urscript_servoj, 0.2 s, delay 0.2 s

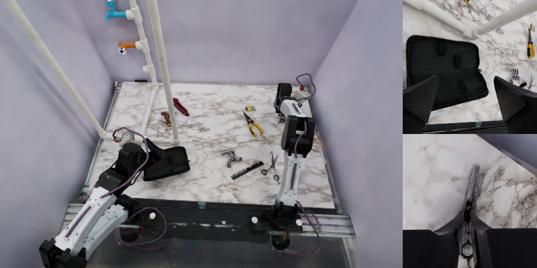R joints -6 140 110 -27 40 37, 549 -449 26, 35 -67 -65, -85 -53 9, 13. L joints -23 33 29 -31 -11 -49, 221 220 155, 81 -13 -57, 25 -80 54, 88. Camera -182 -9 999, 52 3 -85, 4 -100 -1
servoj([-0.0974, 2.4429, 1.9283, -0.4742, 0.6948, 0.6540]) # right
rq_move(219) # right
servoj([-0.4018, 0.5746, 0.5133, -0.5431, -0.1967, -0.8553]) # left
rq_move(0) # left

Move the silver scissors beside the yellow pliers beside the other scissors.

servoj([-0.1480, 2.2238, 1.6556, -0.2221, 0.5374, 0.4555]) # right
rq_move(255) # right
